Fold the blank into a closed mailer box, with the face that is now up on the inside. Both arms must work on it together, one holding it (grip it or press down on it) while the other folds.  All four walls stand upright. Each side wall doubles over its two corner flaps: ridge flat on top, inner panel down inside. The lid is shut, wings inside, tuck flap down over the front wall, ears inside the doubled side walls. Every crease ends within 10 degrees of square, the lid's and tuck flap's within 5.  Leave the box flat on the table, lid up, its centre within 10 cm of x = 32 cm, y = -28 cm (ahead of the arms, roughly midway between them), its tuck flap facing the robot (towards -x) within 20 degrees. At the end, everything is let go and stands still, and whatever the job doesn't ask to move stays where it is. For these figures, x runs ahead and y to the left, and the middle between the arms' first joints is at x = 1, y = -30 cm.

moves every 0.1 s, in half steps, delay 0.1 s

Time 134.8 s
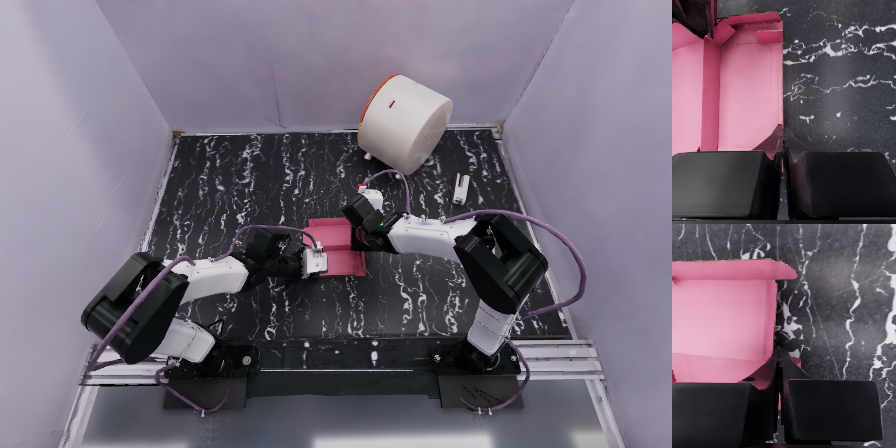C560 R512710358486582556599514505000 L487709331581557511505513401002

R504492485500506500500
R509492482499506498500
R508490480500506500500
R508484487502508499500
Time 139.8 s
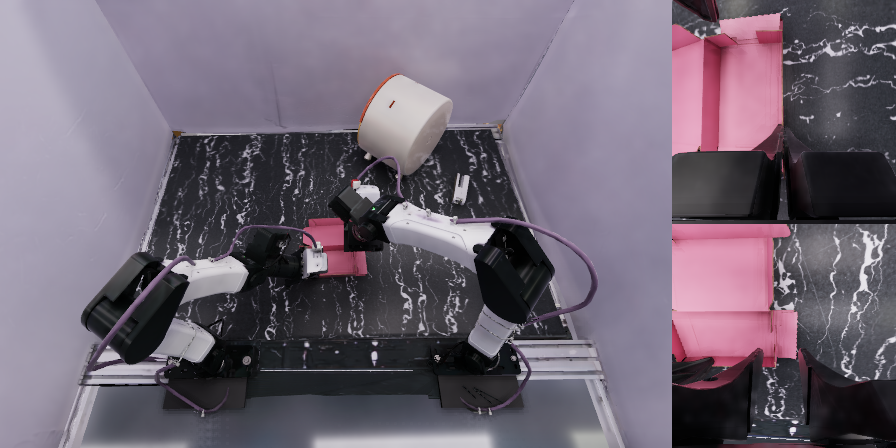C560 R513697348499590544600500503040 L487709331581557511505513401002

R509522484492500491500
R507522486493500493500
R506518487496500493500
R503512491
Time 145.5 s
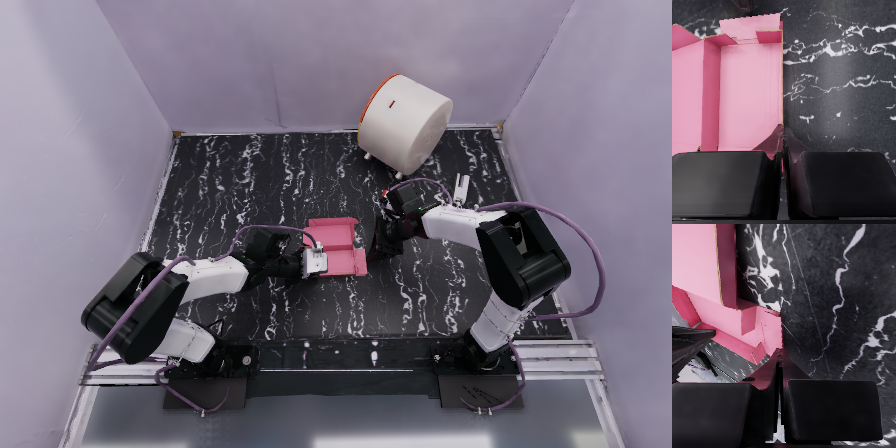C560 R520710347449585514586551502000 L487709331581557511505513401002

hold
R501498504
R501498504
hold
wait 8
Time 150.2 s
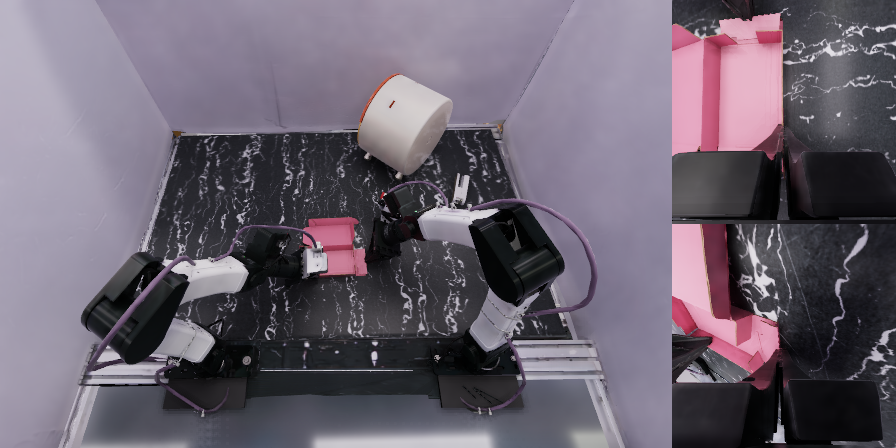C560 R519713347450585515586550501000 L487709331581557511505513401002

R487496499
R487496499
R487496499
R487496499
R487496499
R487496499
R487496499
R487496499
R487496499
R497496499
R507494500
R507480500
R507466500
R505468497
R503468498
R495468503
R488468508505498504500
R484468508506498506500
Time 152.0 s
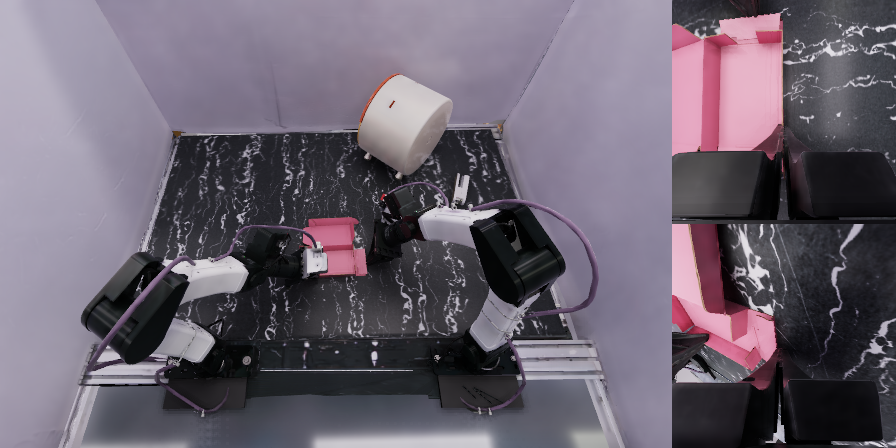C560 R519713346451586513587549500000 L487709331581557511505513401002

R481466511506498506500
R481466511506498506500
R481466511506498506500
R484472513506500506500
R486478514506500506500
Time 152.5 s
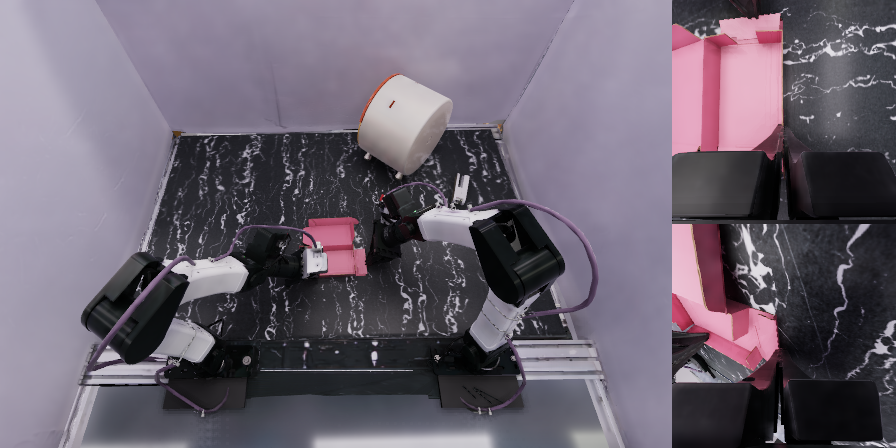C560 R519713345451586512587549501000 L487709331581557511505513401002

R486480514506500506500
R486482514506500506500
R487486513505500504500
R487488513505500504500
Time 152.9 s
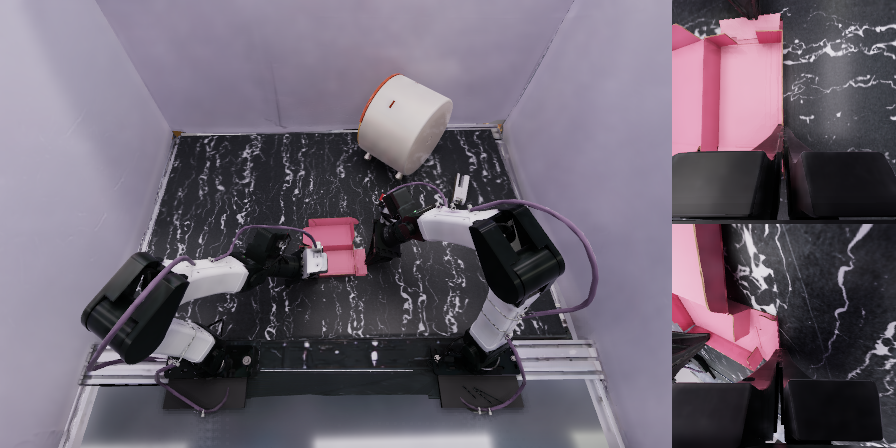C560 R519713345451586513587550501000 L487709331581557511505513401002

R486490512505500504500
R486492512505500504500
R488494511
R487494509
R488494508
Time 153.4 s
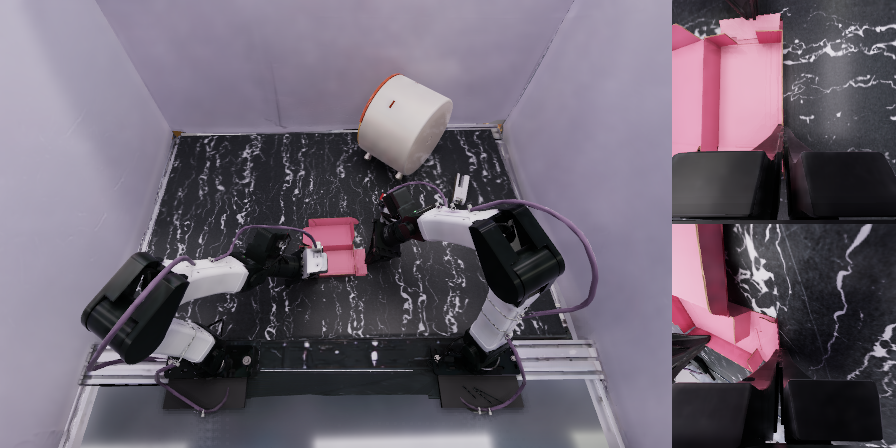C560 R519713346451586514587549501000 L487709331581557511505513401001

R487494506
R487494506
R487494506
R487494506
R487494506
R488494508
R497494507
R507494507
R507494507
R507486507
R506476506
R506468506
R506460506
R506460506
R505460504
R505462504
R505464504
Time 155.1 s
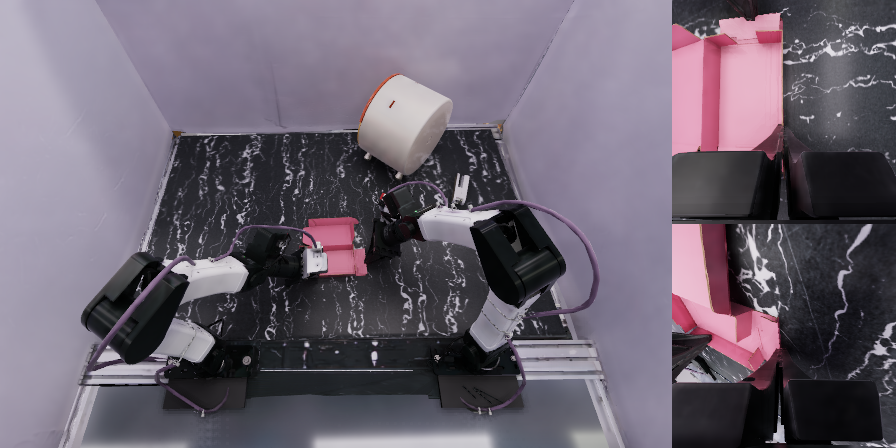C560 R519712346451586514587550501000 L487709331581557512505513401002

R505466504
R505466504
R505470504
R505480504
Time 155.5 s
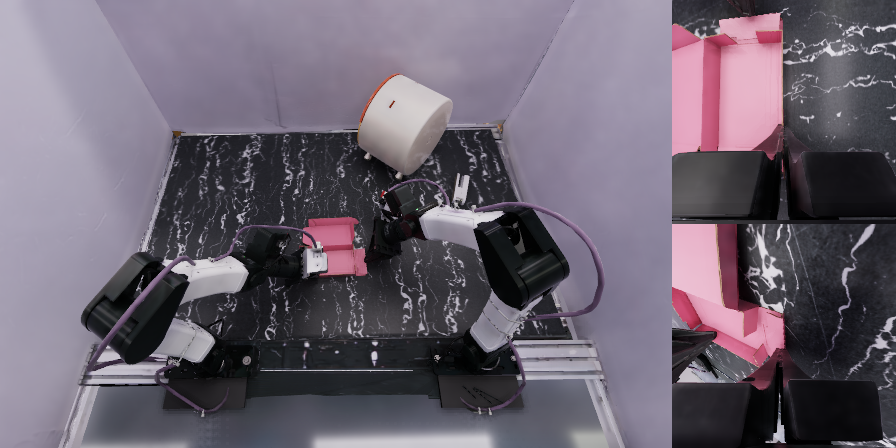C560 R519709347449585515586551502000 L487709331581557512505513401002

R505496497
R504504495
R502506496
R502506499
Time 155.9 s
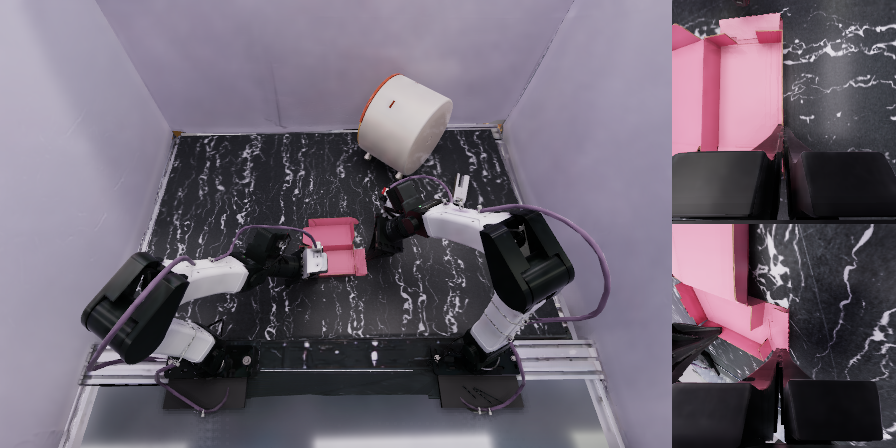C560 R519707347449585514586551503000 L487709331581557512505513401002

R500504500
R500504500
R500504500
R500504500
R500504500
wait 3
R500504500
hold
hold
R500504500
R502504499
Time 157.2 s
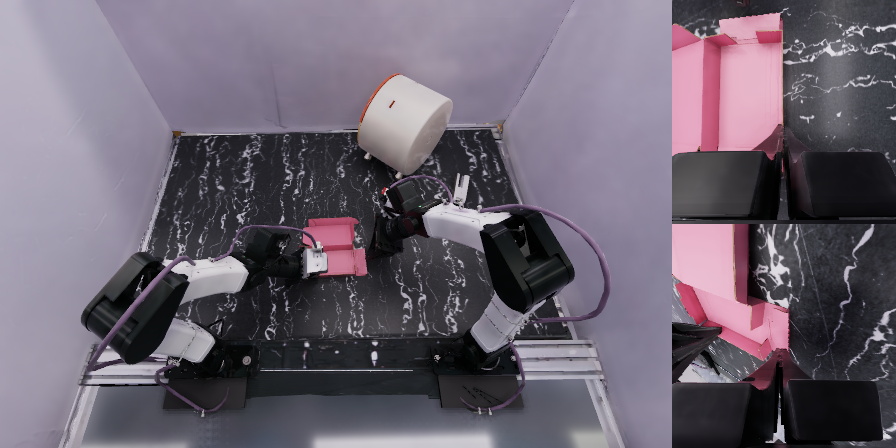C560 R519707347449585515586551503000 L487709331581557512505513401002

R502504499
R502504499
R496506498
R491506497
R486508497
R483506499
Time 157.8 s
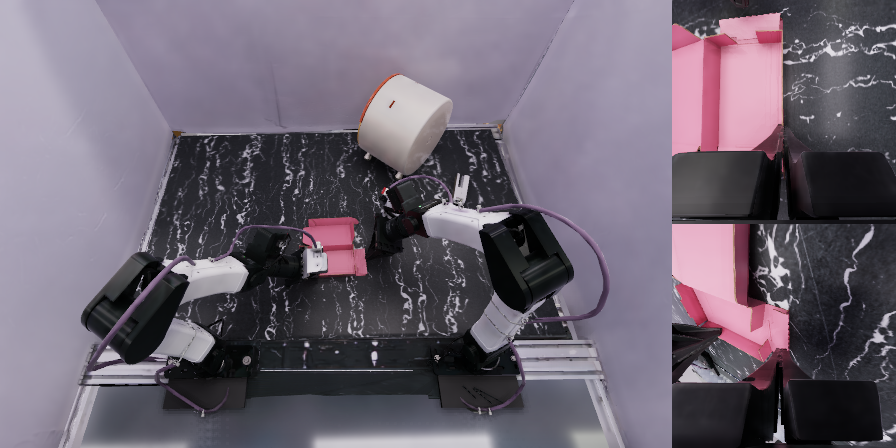C560 R519708347449585515586551502000 L487709331581557512505513401002

R484508498
R487510499
R492512503
R494516502
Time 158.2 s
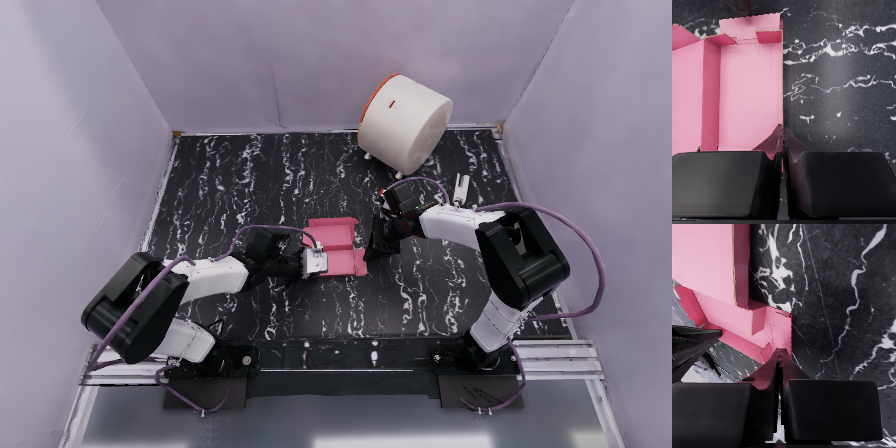C560 R517709347448584515585552502000 L487709331581557512505513401002

R497516499
R498516497
R499516496
R498516497
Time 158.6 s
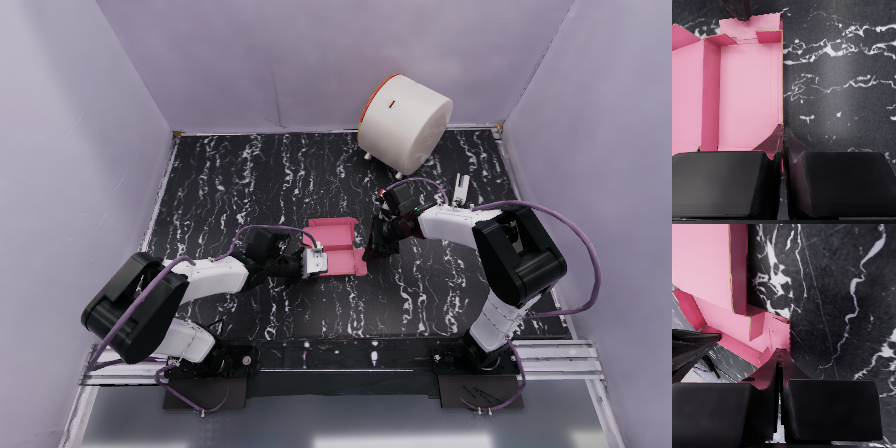C560 R517710348448584515585552502000 L487709331581557512505513401002

R499514496
R499512496
R498508494
R498508494
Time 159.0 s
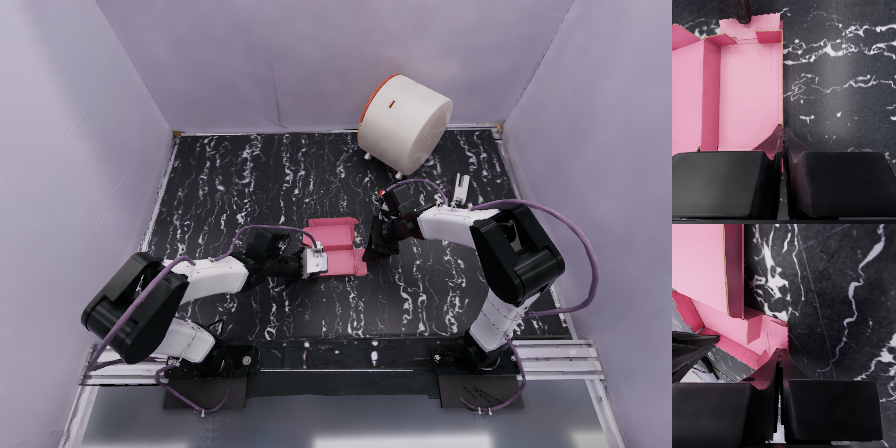C560 R517711348448584515585552502000 L487709331581557512505513401002

R498508494
R500508493
R500506493
R501506494
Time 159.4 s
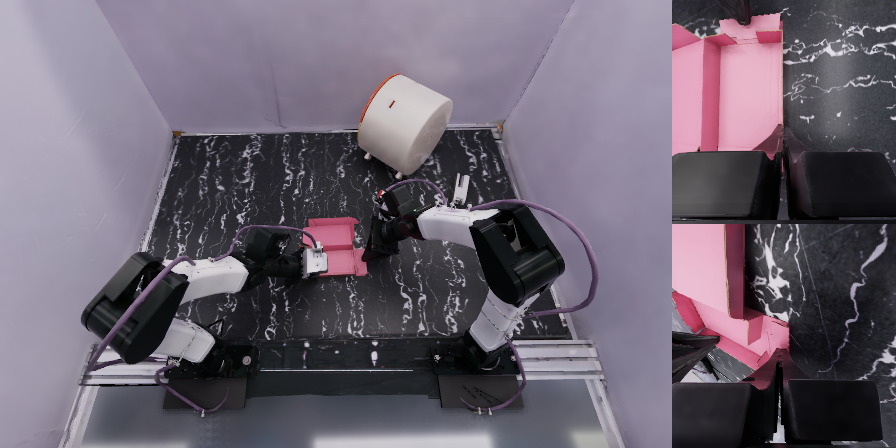C560 R517711348448584515585552503000 L487709331581557512505513401002

R504506495
R504506495
R504506495
R504504495
R504504495
R504504495
R502504496
R504504495
R502504496
R502504496
R502504496
R502504496
R502504496
R502504496
R502504496
R502504496
R505504497
R507504496
R509506496
R512506497
R514508496
R515508497
R517510496
R519512497
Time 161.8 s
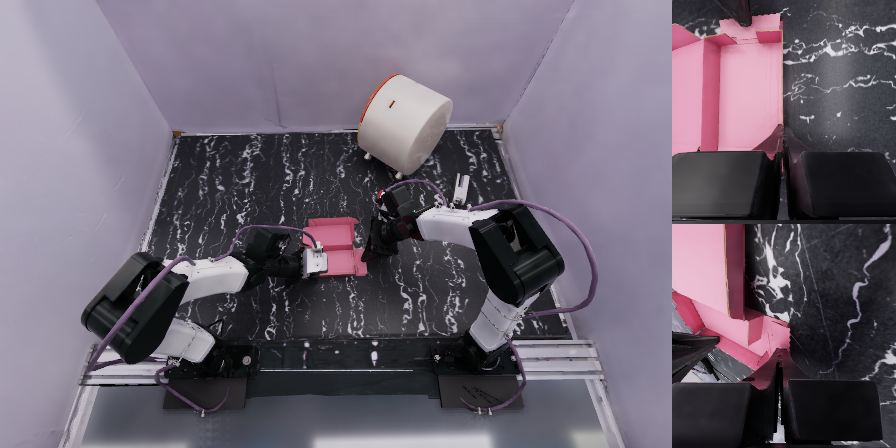C560 R516712347448584516585552502000 L487709331581557512505513401002

R519512497
R518512495
R518512495
R517512496
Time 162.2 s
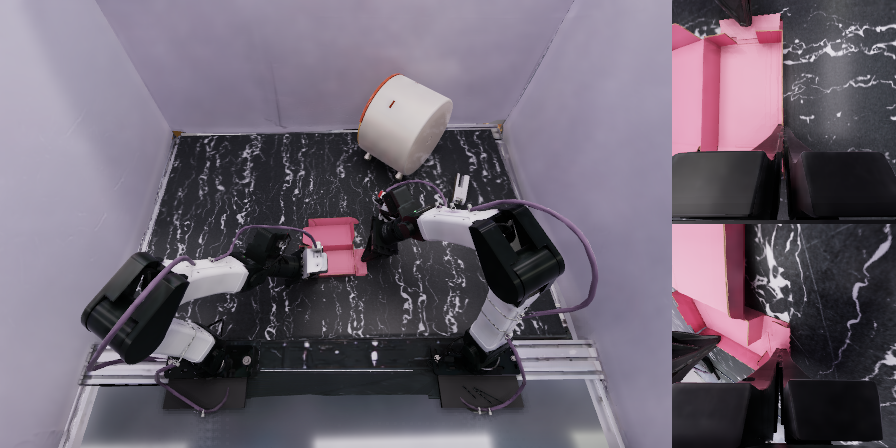C560 R516712347447583515584554502000 L487709331581557512505513401002

R519512497
R519512497
R519512497
R518512495
R521510496
R524510496
R524510496
R526508495
R527508494
R530508494
R530506494
R529506497
R527506497498498494500
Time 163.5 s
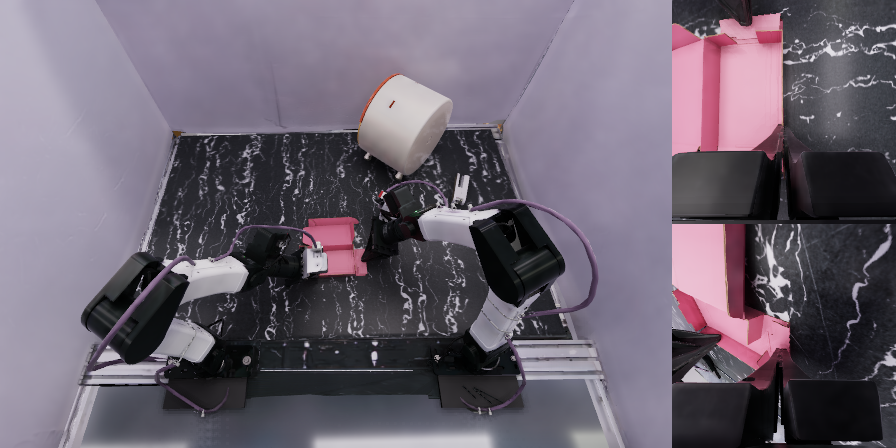C560 R517712347446583515584554503000 L487709331581557512505513401002

R527506497500498493500
R527506497500500493500
R527506497500500493500
R527506497500500493500
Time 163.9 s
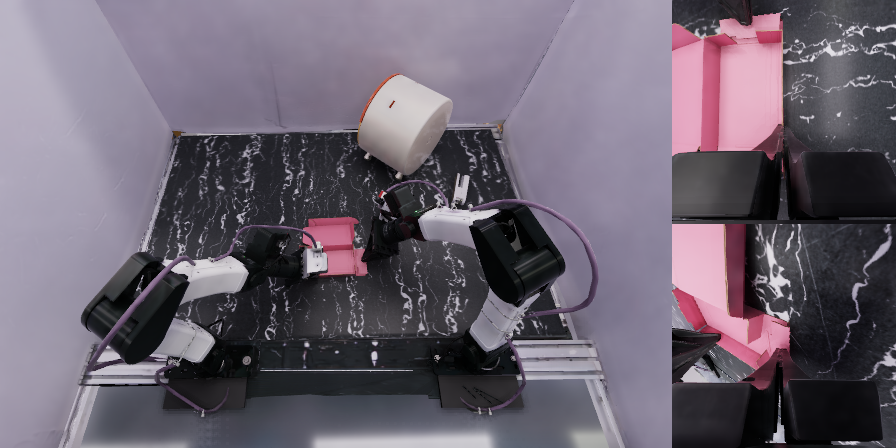C560 R517712347446583515584555503000 L487709331581557512505513401002

R527506497500500493500
R529508497500500493500
R532508498500500493500
R532508498500500493500
R534508497500500493500
R535510498500500493500
R535510498502500492500
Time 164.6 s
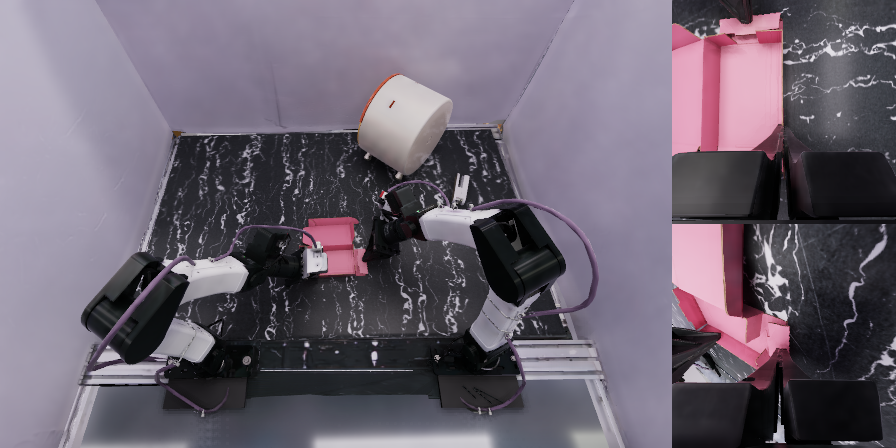C560 R517712347445582514583556503000 L487709331581557512505513401002

R535510498501500490500
R528506498502500492500
R516498506504498495500
R515498504504498495500
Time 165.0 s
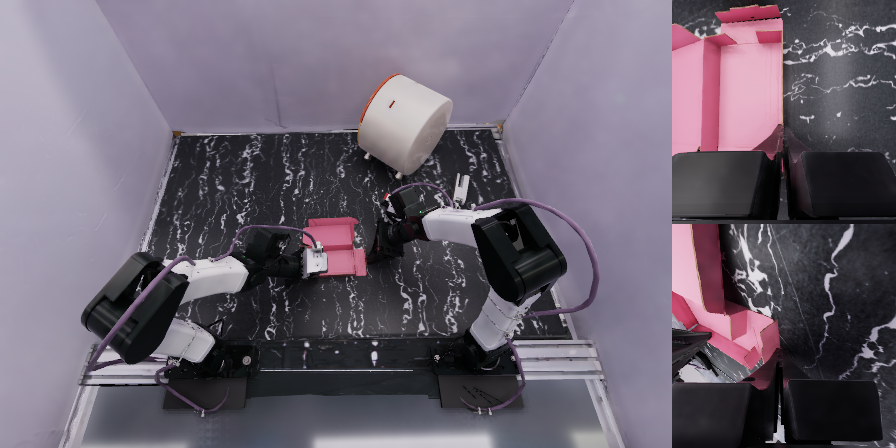C560 R520713346447584513584553501000 L487709331581557512505513401002

R515498504504498495500
R513498506
R513496506505498497500
R513496506
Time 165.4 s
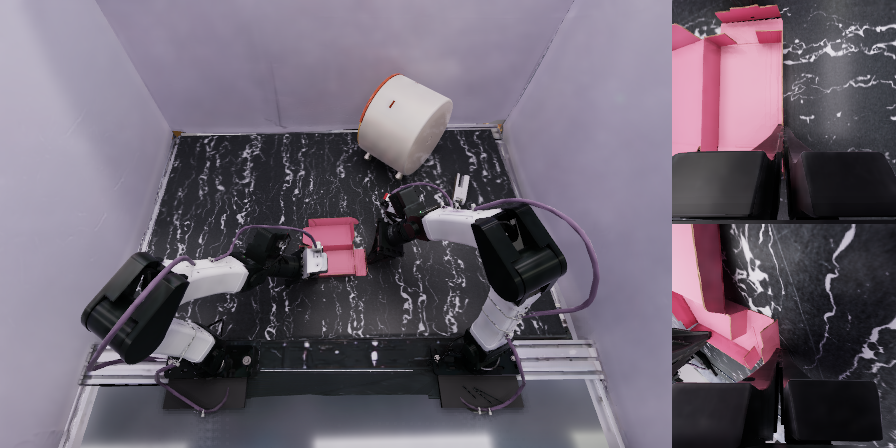C560 R520713346447584513584554502000 L487709331581557512505513401002

R508496504
R503494505
R508480504
R514466507
R517452508
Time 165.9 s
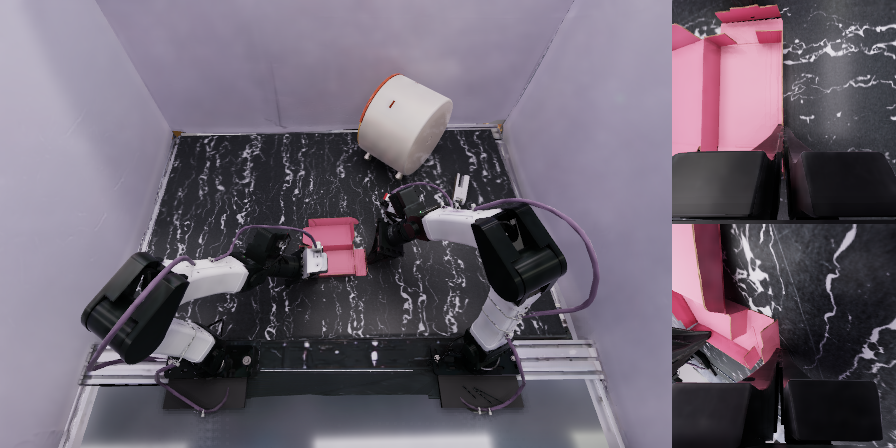C560 R521713346448584513585553502000 L487709331581557512505513401002

R518438512
R506440520508500502500
R495440532513502508500
R485444539518500512500
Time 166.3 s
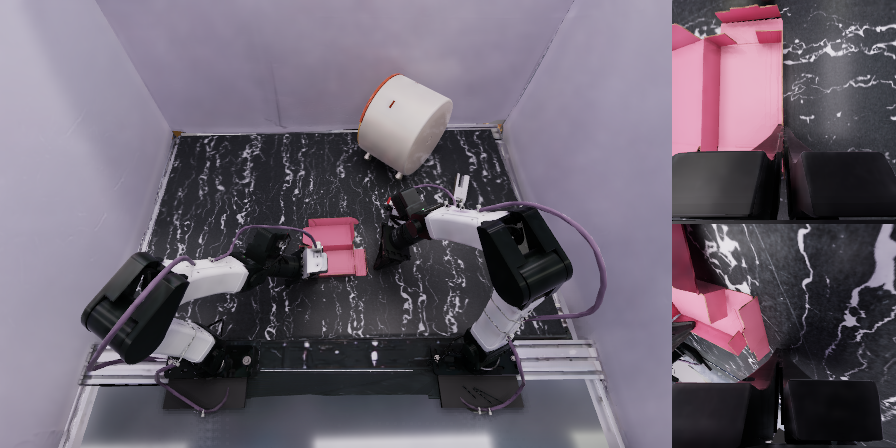C560 R525712342454588507589546499000 L487709331581557512505513401002

R482446541519500514500
R481444544522500514500
R481444547522500514500
R480448542519500514500
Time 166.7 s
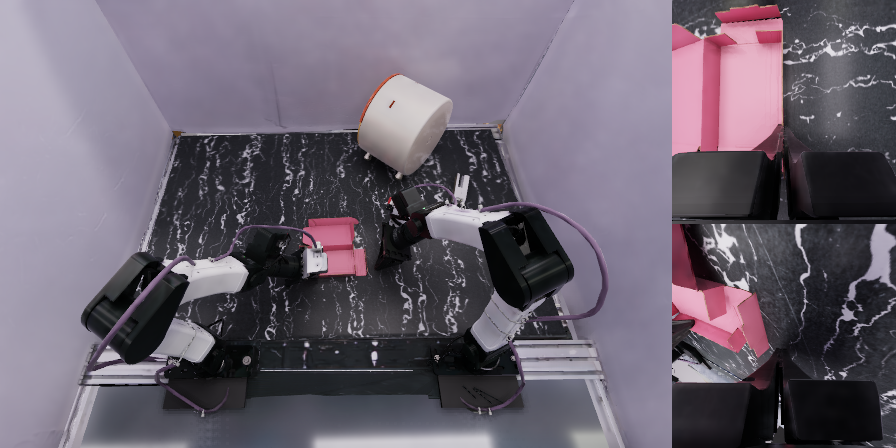C560 R525710343453588509588547499000 L487709331581557512505513401002

R482464531514500510500
R489486512506500508500
R494500502
R494502499
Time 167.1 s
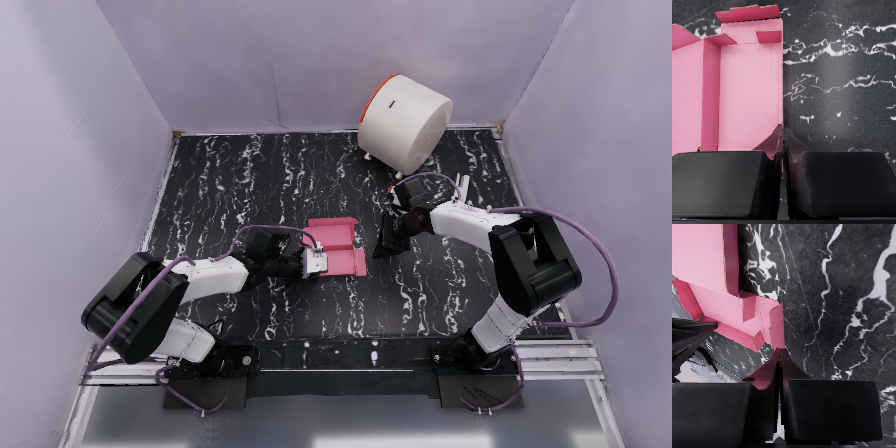C560 R523705347450585515586551502000 L487709331581557512505513401002

R498504497
R499506496
R501506494
R503508493
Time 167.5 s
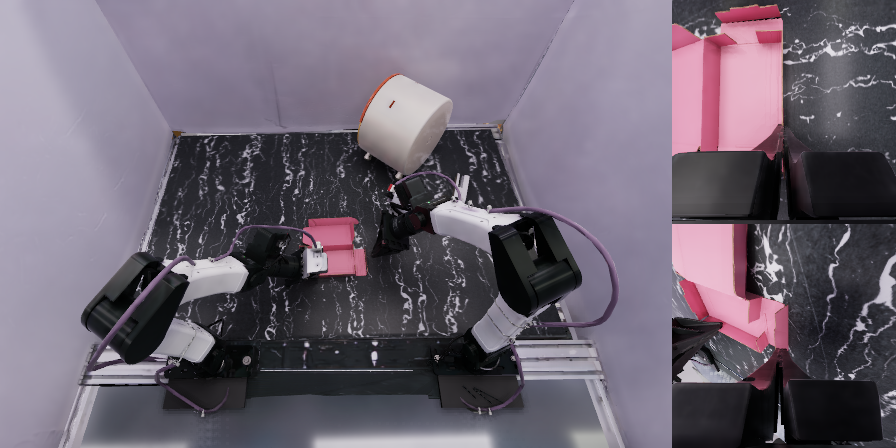C560 R523705348448584515585552503000 L487709331581557512505513401002

R503508493
R503508493
R503506493
R502506496
R501504497
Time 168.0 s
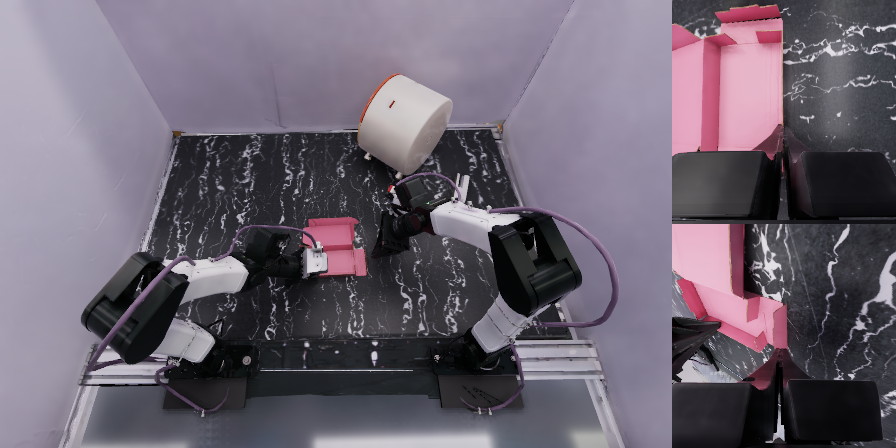C560 R523705347448584515585552503000 L487709331581557512505513401002

hold
R499498498502502492514
R497492499506502484507
R498488501509504477508
R496480501513504472500
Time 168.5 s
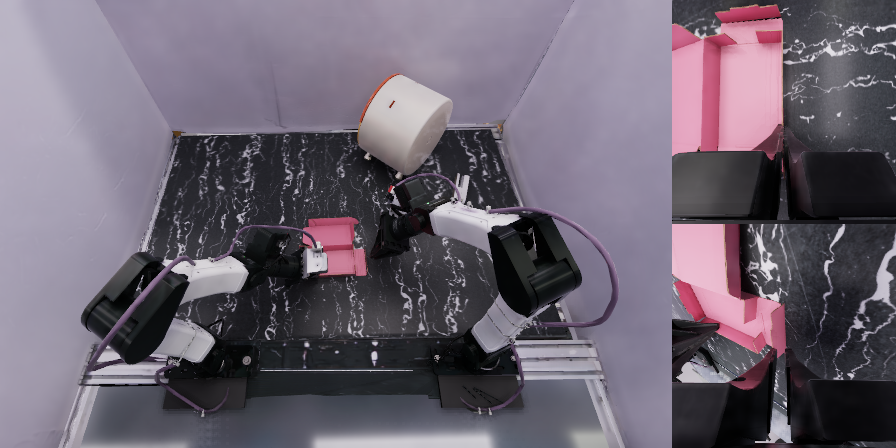C560 R523706346452586515587548502006 L487709331581557512505513401002

R497470507514506471506
R497464514517508472505
R499468517520508472506
R500476514519508471500
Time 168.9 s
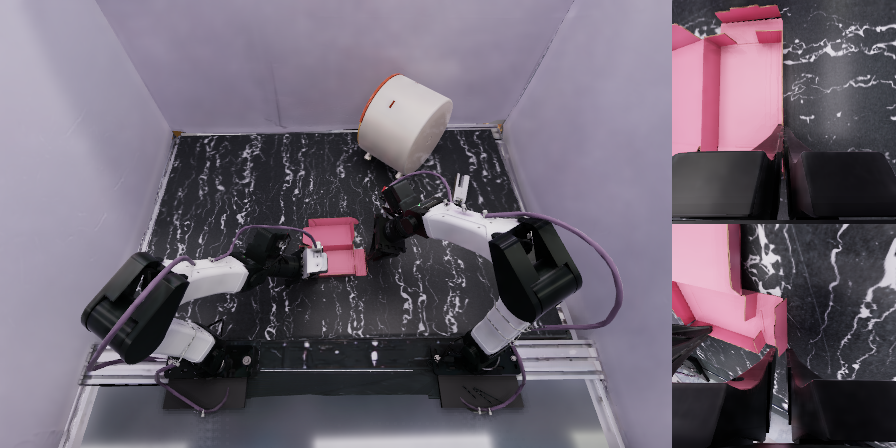C560 R521704345462590520592538504013 L487709331581557512505513401002

R501480512517508472505
R500480514519508471500
R501480516520508472506
R501480516520506472500
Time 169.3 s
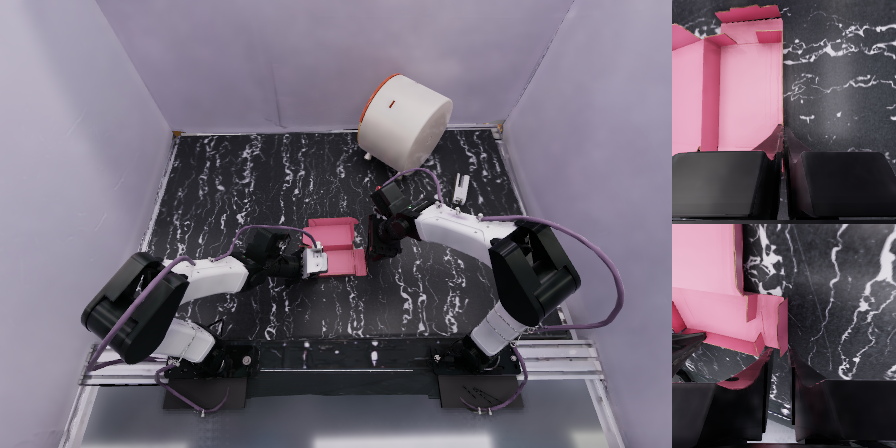C560 R520704345473593525596527504019 L487709331581557512505513401002

R501480516520506472506
R501480516519508471500
R501484516519508471505
R503488515518508469500
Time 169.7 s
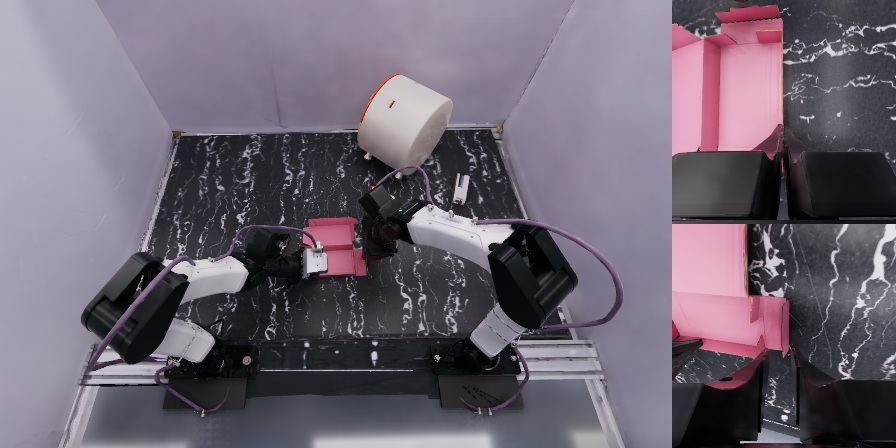C560 R518702345482593532598517506025 L487709331581557512505513401002

R506494513517508467505
R508496512517508467500
R508494512514506474500
R511494512511506481500
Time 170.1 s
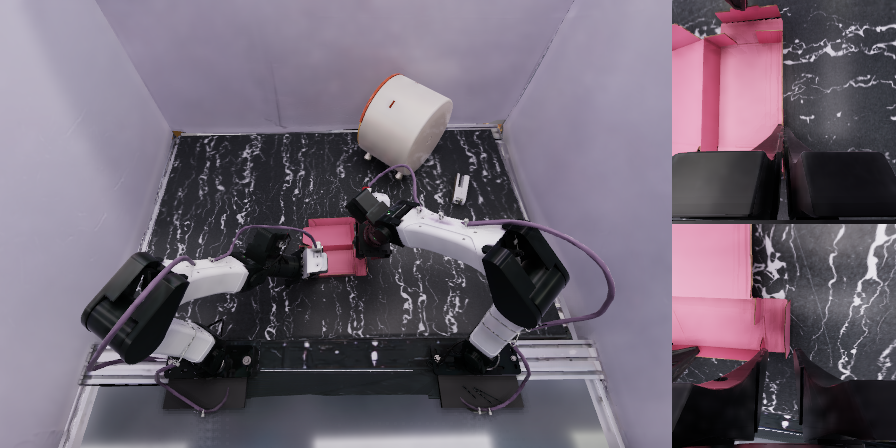C560 R517702345492592537600507505030 L487709331581557512505513401002

R513492516509506484500
R510492515508506487500
R507492514507504488500
R506492513506502491500
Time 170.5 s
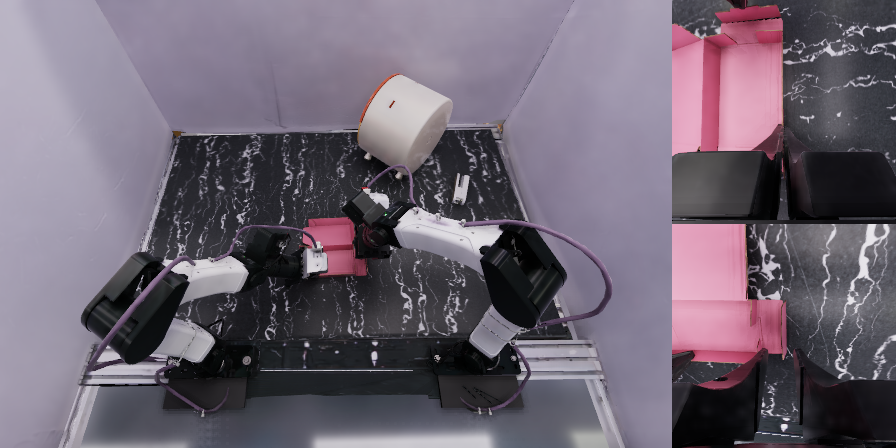C560 R518702345495592539600503504030 L487709331581557512505513401002

R504494509504502492500
R505496504503500493500
hold
hold
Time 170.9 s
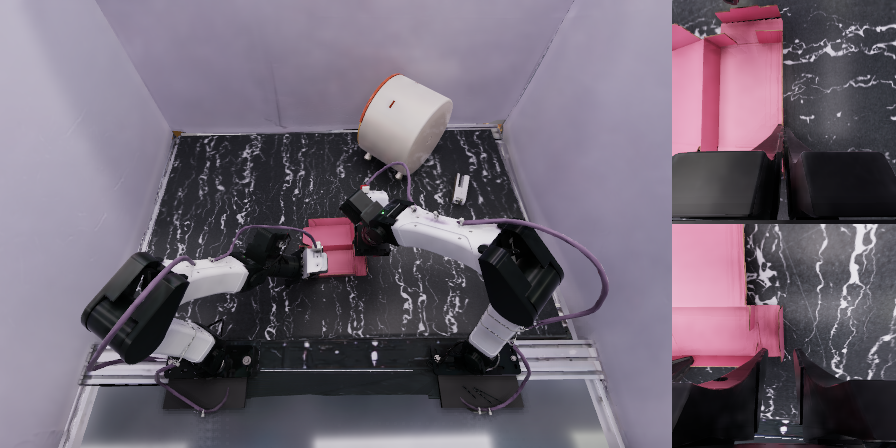C560 R519701347499591541600500503030 L487709331581557512505513401002

hold
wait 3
R497514499502500499500
R497526499505500497500
R497526499
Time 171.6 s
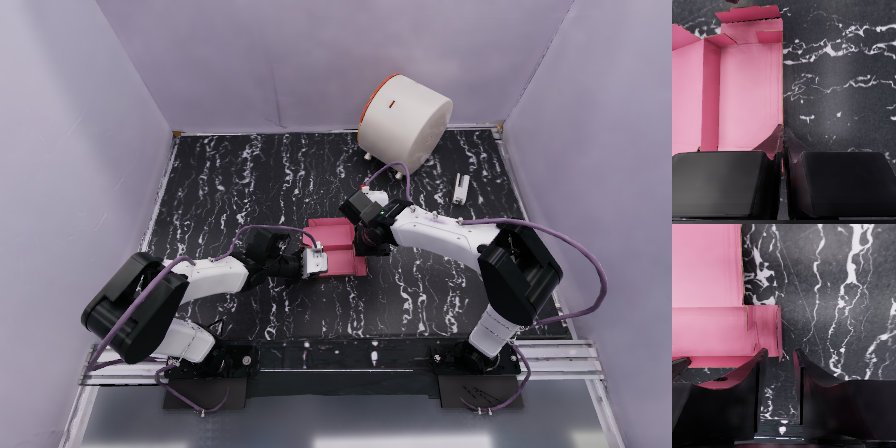C560 R519702346500591541600498503030 L487709331581557512505513401002

R497532499506500498495
R502534499506502498495
R505536497505502497500
R505532497
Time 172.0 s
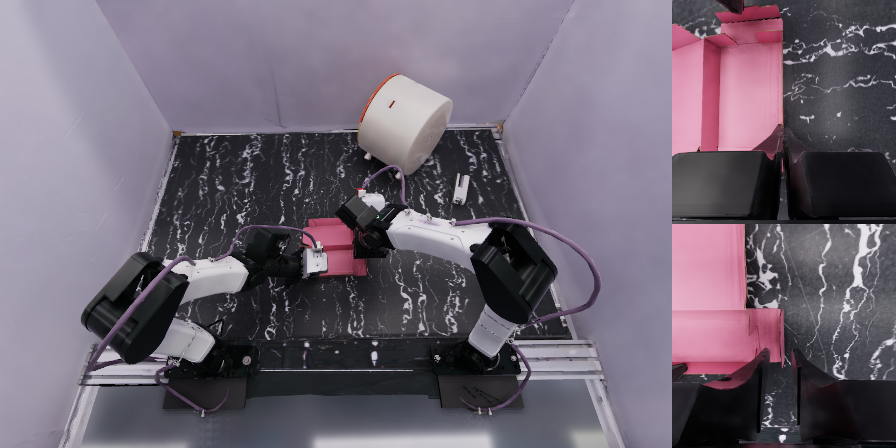C560 R518705346501590543600497504025 L487709331581557512505513401002

R503530498503502501493
R504528499503504501493
R506530498503504501489
R505532497502504499494
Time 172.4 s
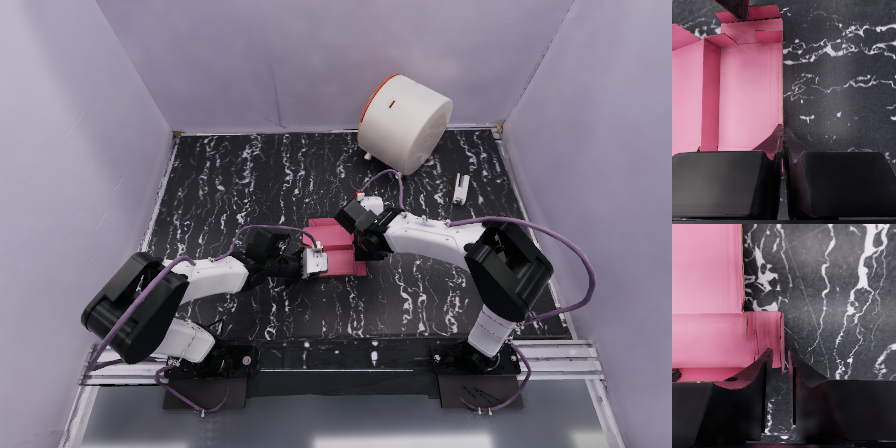C560 R518707347502590544600496504017 L487709331581557512505513401002

R505526497
R505520497
R507516496
R507514496
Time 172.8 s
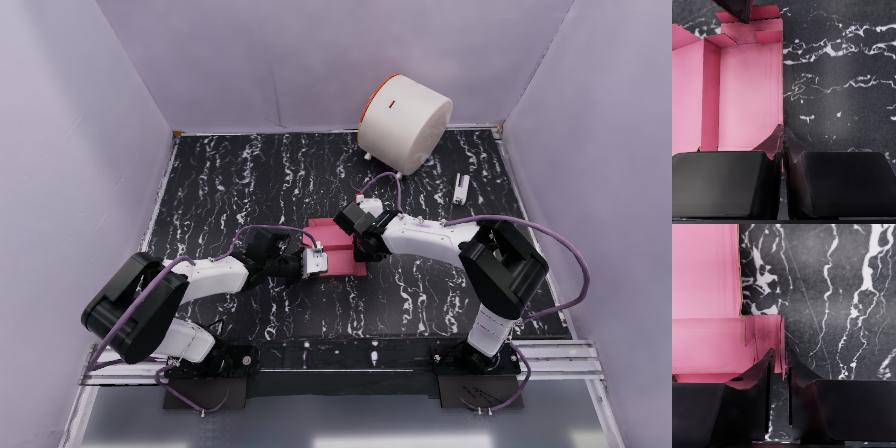C560 R518709347502590544600496504013 L487709331581557512505513401002

R508514494
R508514494
R507512496
R502504499
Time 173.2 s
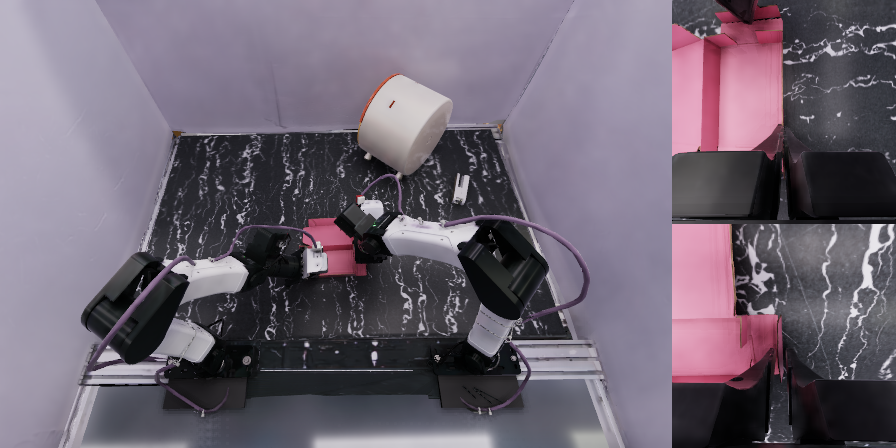C560 R519711346503590544600495503013 L487709331581557512505513401002

hold
R498500501501500502488
R500500500500498500488
R502500499500498500494
